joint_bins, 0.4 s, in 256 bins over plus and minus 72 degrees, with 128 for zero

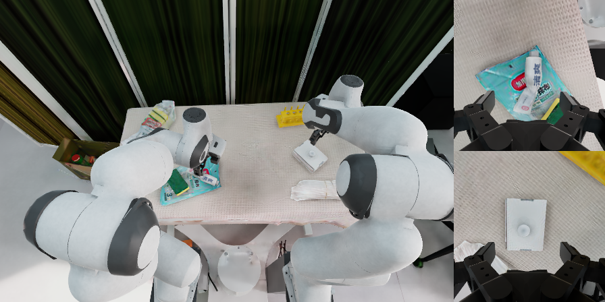R joints -5 2 -3 -134 0 136 -95, 505 -314 177, 0 -1 -100, 68 -73 1, 85. L joints -24 -18 11 -159 3 141 46, 366 161 161, 0 -2 -100, -96 30 0, 84. Camera -98 43 1098, 49 3 -87, 5 -100 -1

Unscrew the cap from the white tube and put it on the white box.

128 128 128 128 128 128 128 254 127 128 129 128 129 128 127 254
